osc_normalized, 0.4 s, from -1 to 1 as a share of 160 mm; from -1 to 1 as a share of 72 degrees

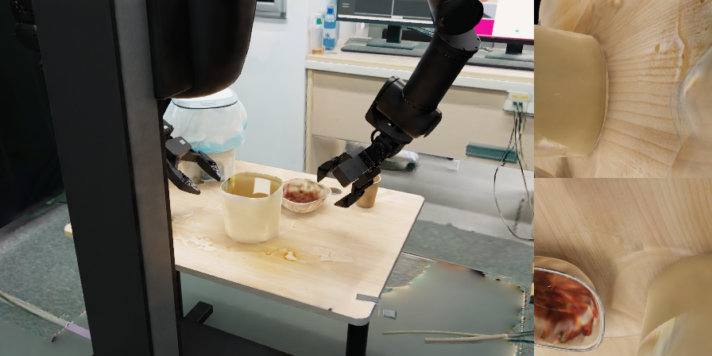R 354 -181 90, 26 63 -73, 15 72 68, 65. L 240 92 91, -2 -83 -56, 100 0 -3, 92. Camera -789 -568 680, 82 40 -42, 44 -90 0

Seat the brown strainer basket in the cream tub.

[0.036, -0.011, 0.001, 0.000, 0.050, -0.049, -0.30, 0.000, 0.000, 0.000, 0.000, 0.000, 0.000, -1.00]
